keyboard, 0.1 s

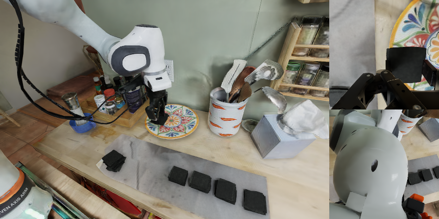R -53 416 519, 1 100 -1, 42 1 91, 50. Camera 524, -4 58 81, 100 7 0

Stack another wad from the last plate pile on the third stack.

> d8 r3 s25 x16
